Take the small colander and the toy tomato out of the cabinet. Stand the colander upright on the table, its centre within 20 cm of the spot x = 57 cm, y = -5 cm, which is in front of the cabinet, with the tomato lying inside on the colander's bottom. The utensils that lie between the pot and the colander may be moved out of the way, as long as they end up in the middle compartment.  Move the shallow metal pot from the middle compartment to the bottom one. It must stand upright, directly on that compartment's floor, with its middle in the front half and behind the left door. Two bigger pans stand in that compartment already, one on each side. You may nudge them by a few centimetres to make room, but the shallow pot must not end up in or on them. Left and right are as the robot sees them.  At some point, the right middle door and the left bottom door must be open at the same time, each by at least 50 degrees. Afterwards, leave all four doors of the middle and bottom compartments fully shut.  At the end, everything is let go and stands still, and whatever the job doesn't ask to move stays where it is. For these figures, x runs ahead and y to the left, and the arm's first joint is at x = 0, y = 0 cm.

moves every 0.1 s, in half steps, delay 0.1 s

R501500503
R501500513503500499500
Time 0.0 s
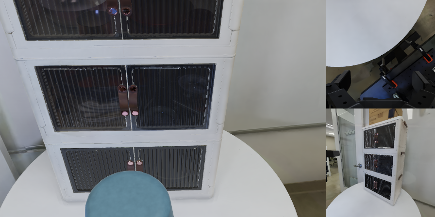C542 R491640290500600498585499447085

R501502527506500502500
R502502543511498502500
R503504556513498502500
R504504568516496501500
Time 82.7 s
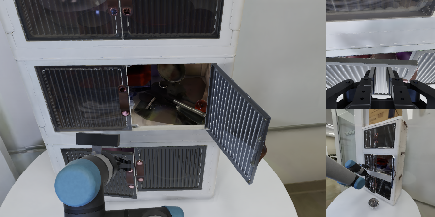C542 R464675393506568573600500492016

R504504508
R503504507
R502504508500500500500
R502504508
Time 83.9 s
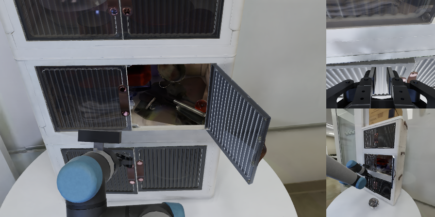C542 R465675396507567574600500492016

R501504503
hold
R502504501
hold
hold
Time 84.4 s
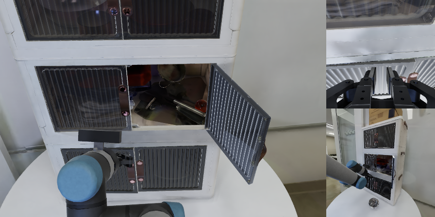C542 R465675397507567573600500492016

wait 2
R501500503
hold
R501500503
R501500503
hold
R501500503
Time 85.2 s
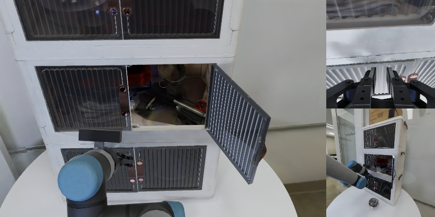C542 R465675397507568573600499491016

R501500503
R499500504
R499500504
hold
R500500500
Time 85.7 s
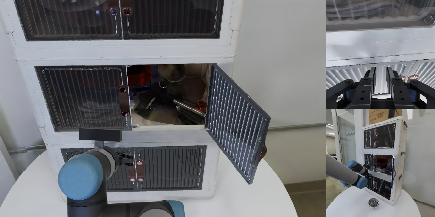C542 R465676397507568573600499491016

R500500500
hold
hold
R503476478
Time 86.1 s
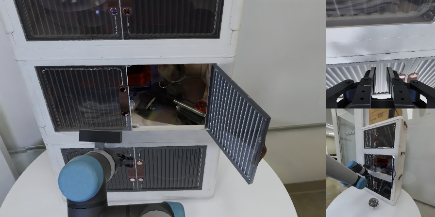C542 R465676397507568573600499491016

R506454456500502500500
R529432447500514500500
R548426458500524500500
R572418472503532499509
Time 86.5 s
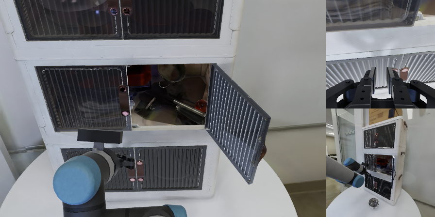C542 R468668390510568573599499487016

R583412481503534499509
R594406494506536499518
R597402503507536497509
R585414507507530497514
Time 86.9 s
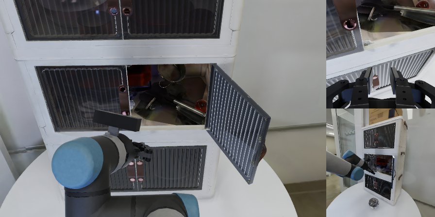C542 R484653388526566570594499466030

R570426507506524499506
R538456504504514501506
R516476501503506499500
R500492500
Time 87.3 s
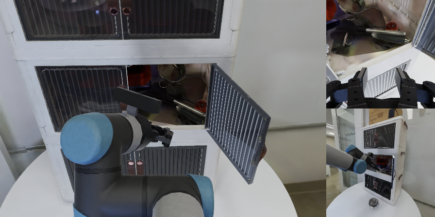C542 R495642389536564568588499453040

R498494499
R498494499
R498494499
R498496499
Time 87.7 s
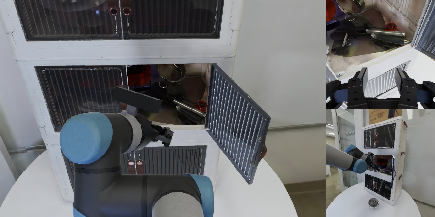C542 R495642389536564568588499453040

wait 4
R507500512
R522502542499504494500
R546506585498506489500
R568514617496510485500
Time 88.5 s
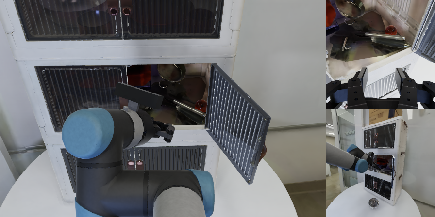C542 R497641393538563567588498452040

R584522632497510483500
R590532631495512482500
R587540617495510482500
R573538591495508487500
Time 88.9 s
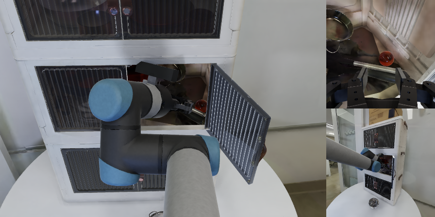C542 R511644416549560564584488447040

R551532557496506492500
R526520525
R510512507
R504508501
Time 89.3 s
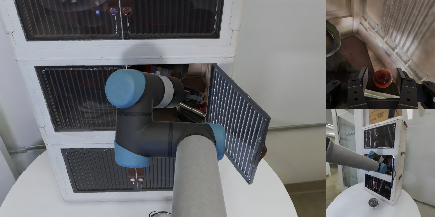C542 R519648426554558561581483444040

R504508501
R504508501
R504508501
R503506499
R502504501
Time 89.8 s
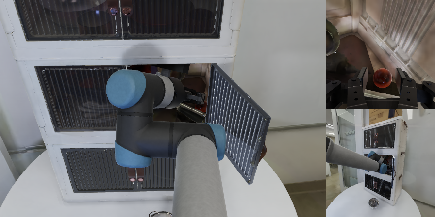C542 R519648426554558560581483444040

R502504501
hold
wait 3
R505508506497498501500
R511516512
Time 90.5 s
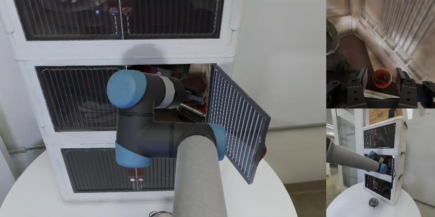C542 R520649426554559560581482444040

R516520516496500499500
R514516515496500499500
R513512513
R511510512497498501500
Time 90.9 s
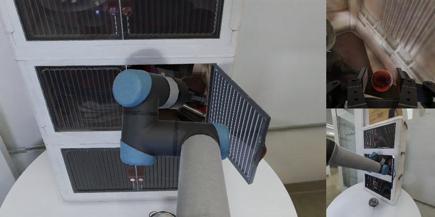C542 R522652428554560559581481445040

R511510512
R510508510497500501500
R507506507
R504508505498502503500
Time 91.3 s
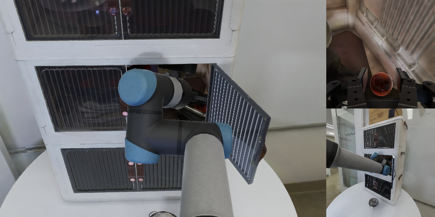C542 R524654430554561558582480446040

R503508502
R503510502499504504500
R504508501498504503500
R504510501498506503500
